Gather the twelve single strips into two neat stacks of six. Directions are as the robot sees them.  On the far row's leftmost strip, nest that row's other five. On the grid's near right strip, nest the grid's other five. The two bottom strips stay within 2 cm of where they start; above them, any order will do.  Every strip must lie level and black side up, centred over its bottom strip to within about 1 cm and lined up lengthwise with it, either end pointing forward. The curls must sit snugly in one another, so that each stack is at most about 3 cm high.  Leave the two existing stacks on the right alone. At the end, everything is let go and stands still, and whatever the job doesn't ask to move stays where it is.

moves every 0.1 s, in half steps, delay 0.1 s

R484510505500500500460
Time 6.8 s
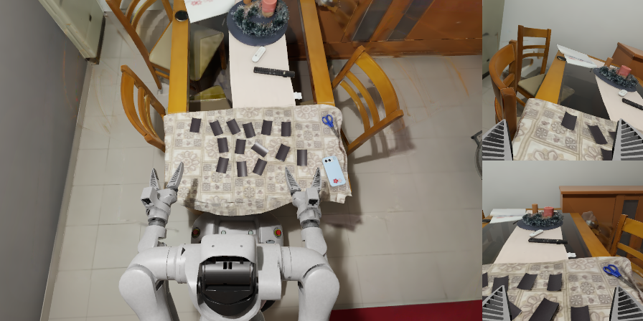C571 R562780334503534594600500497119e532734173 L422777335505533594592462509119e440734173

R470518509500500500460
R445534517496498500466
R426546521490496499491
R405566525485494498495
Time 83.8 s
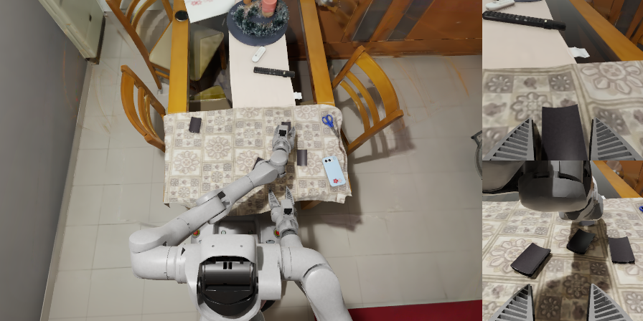C571 R541813318496556583600500505064e565730171 L554829402527559576596477483058e467746298

L500500500500500500486
L502494496500500500492
L501496497500500500492
L501498497500500500492
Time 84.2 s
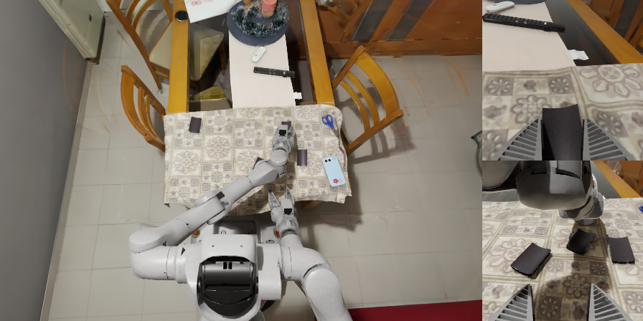C571 R541813318496556583600500505064e565730171 L554828402527559576596477483045e466747298

hold
hold
L502500499500502500522
L502498499500502500522
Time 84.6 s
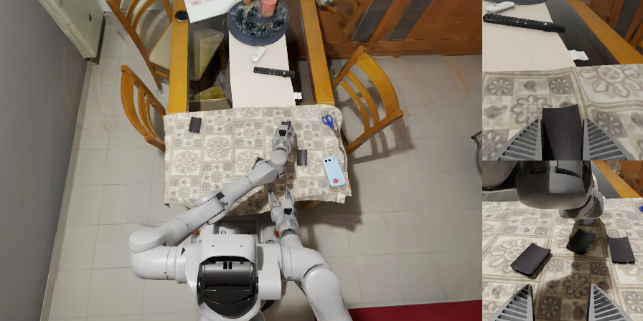C571 R541813318496556583600500505064e565730171 L554828402527559576596477483047e465748298

L500500500500500500516
hold
hold
L501496502
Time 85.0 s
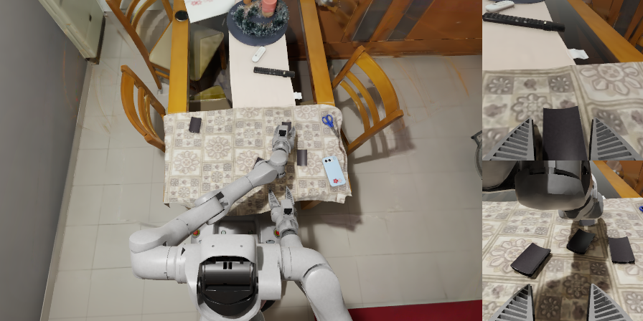C571 R541813318496556583600500505064e565730171 L554829401527559576596477483065e465748298

hold
hold
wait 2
L500488500
L499478498
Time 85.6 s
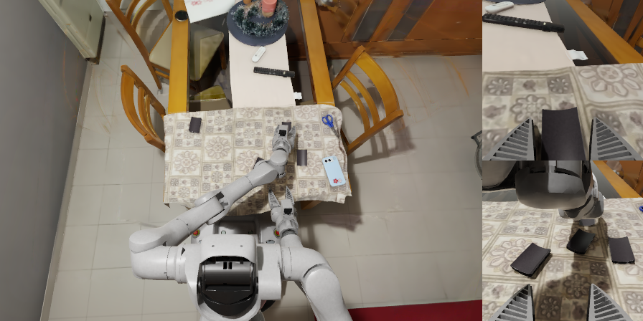C571 R541813318496556583600500505064e565730171 L554827402528558576596477483065e464749298

L496468481
L493462469
L492480460
L493502458
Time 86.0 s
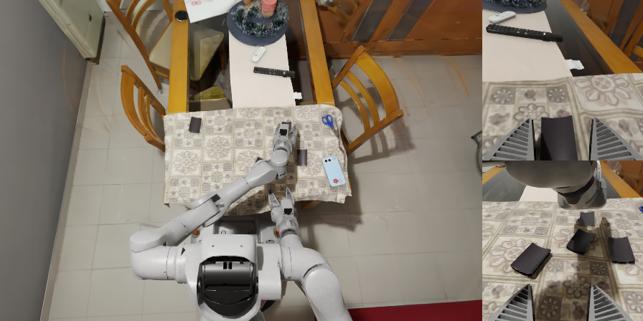C571 R541813318496556583600500505064e565730171 L554820399528558577596477483065e460753296

L493514465e482518490
L495512477e488510496
L494504494
hold
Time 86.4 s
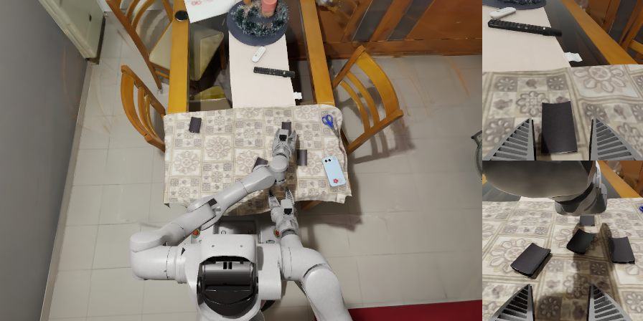C571 R541813318496556583600500505064e565730171 L553821393528559576596477483065e457756294

hold
hold
L499504514
L502508529
L508514544500502500500
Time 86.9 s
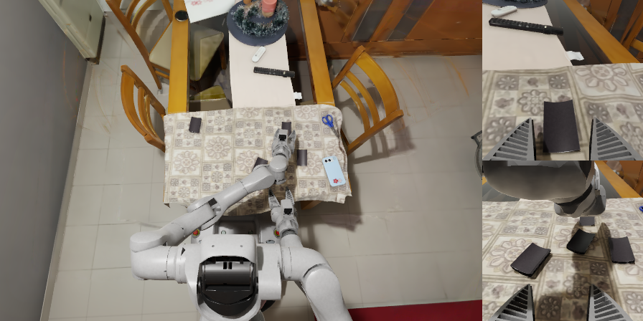C571 R541813318496556583600500505064e565730171 L552822394527559576596477483065e458755295

L512520551
L508524537
L505522520
L505516509
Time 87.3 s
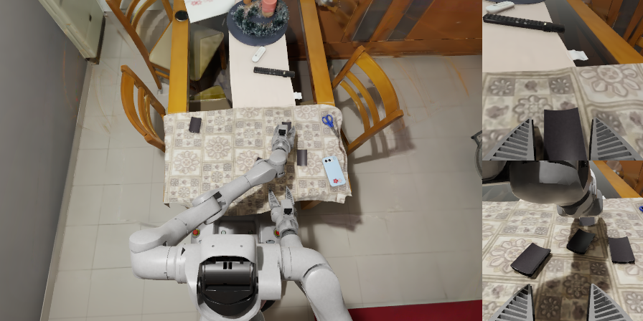C571 R541813318496556583600500505064e565730171 L553828401528559576596477483065e463749299

L505506504
L505498501501502502471
L504498502501502502471e505488509
L504498500500500500486e504490507
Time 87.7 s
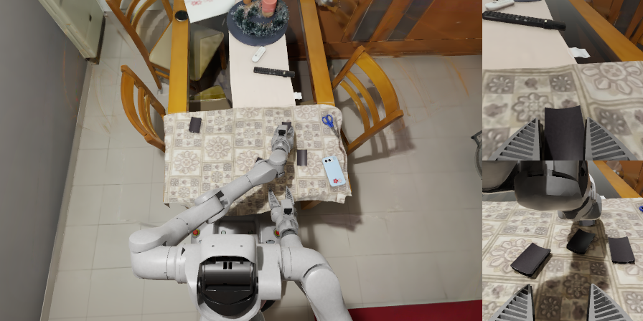C571 R541813318496556583600500505064e565730171 L554829402528559576596478482047e465747299

L496498505500498500494
L499500503500500500494
L501500502500500500494
L503484501500500500504
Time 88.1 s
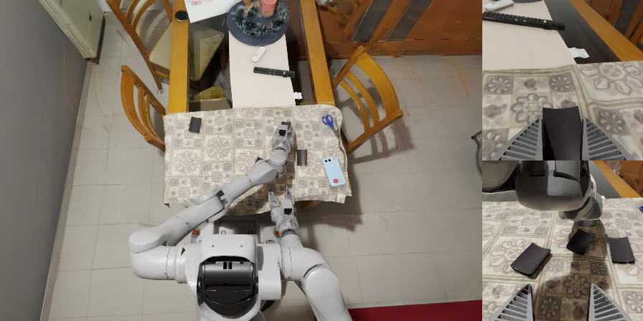C571 R541813318496556583600500505064e565730171 L554829402528559576596478482043e465746300

L502470499
L499472498
L496482498
L498492497
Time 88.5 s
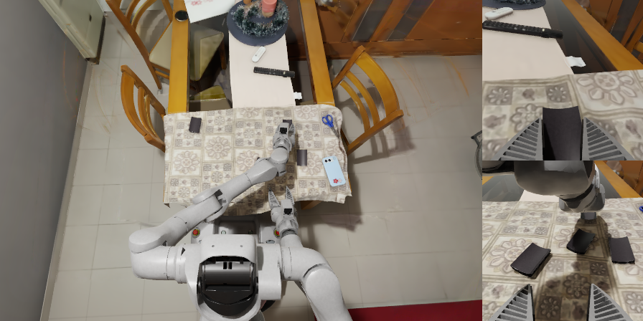C571 R541813318496556583600500505064e565730171 L554824403528558576596478482043e463747300

hold
L498506497
L498506497
L498506497
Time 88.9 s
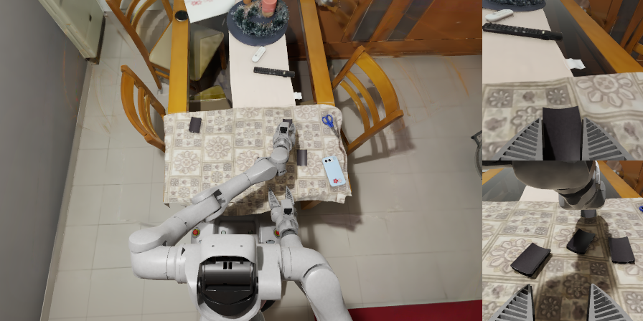C571 R541813318496556583600500505064e565730171 L554823403528559576596478482043e463747300

L499504498
hold
hold
L484490500
L466480502
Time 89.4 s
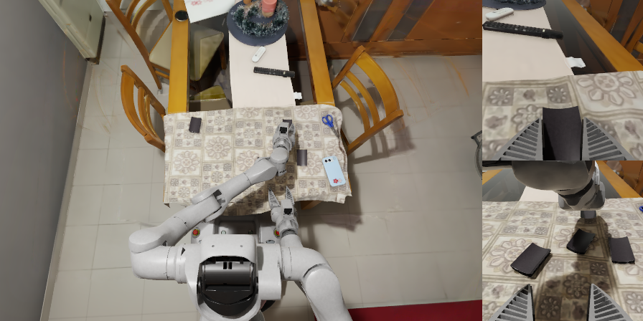C571 R541813318496556583600500505064e565730171 L554823402528559576596478482043e461748300

L428482504499500503500
L400490505499500505500
L370500509500500507500
L355506508500502507500
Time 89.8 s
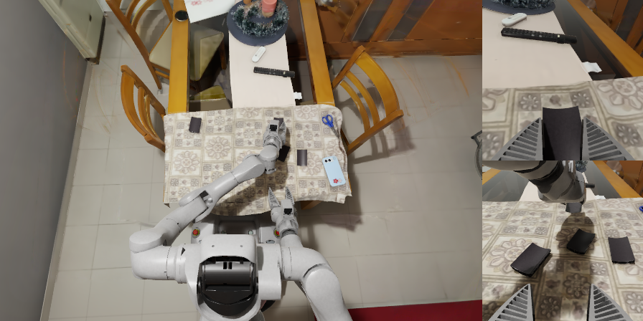C571 R541813318496556583600500505064e565730171 L539819403527560575596479482043e447755299

L346508509499500510500e391542459
L346508509499500510500e403536451
L358512497498502508500
L356510498500502507500
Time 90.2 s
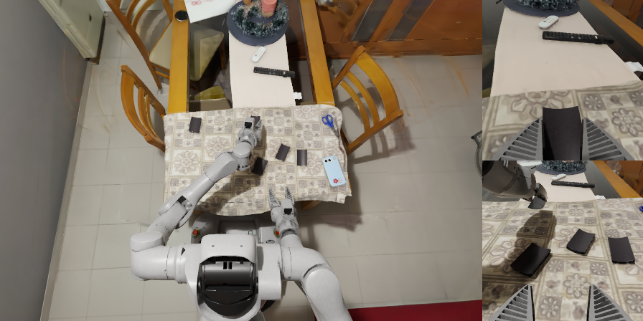C571 R541813318496556583600500505064e565730171 L510818406524562575597484483043e426761293

L352506503500502507500
L350508504498502508500e413496457
L352506506498502508500e420492457
L357510500498502508500
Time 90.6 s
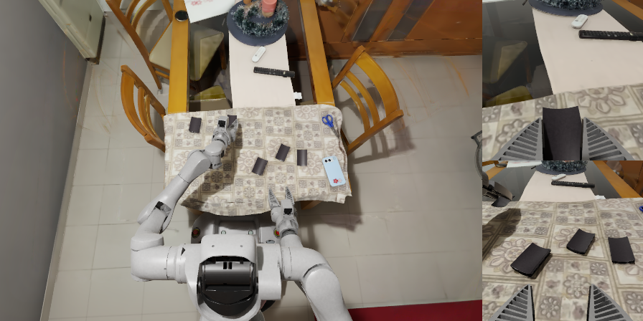C571 R541813318496556583600500505064e565730171 L481818407522563575598487482043e407761286

L358508502499502510500
L359506503498500508500
L378508504
L394510503
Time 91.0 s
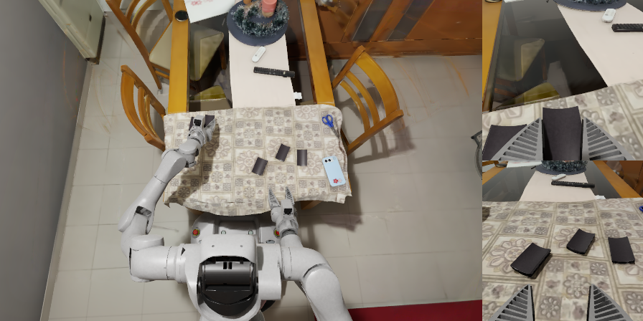C571 R541813318496556583600500505064e565730171 L453819408519565574598492482043e392756280

L421516501
L438522502e479492477
L466520502e493502485
L484516500
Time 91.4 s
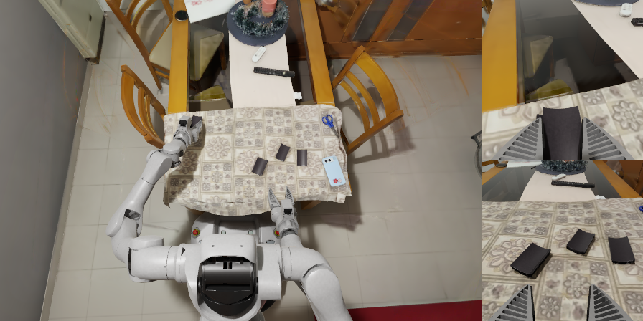C571 R541813318496556583600500505064e565730171 L439822409519565573598492481043e385752276

L497508502503500501515
L498504501503500501515
L500502500501502502511
hold
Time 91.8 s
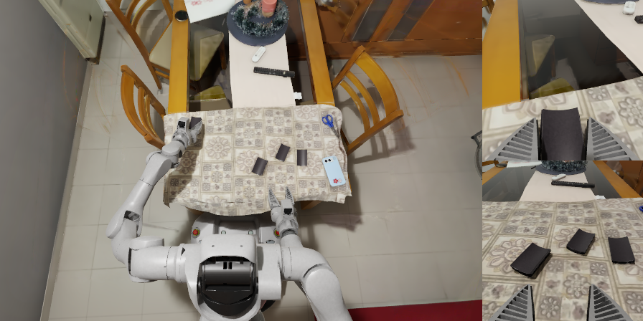C571 R541813318496556583600500505064e565730171 L438824409519565574598492482055e385752275

hold
L499498503
hold
hold
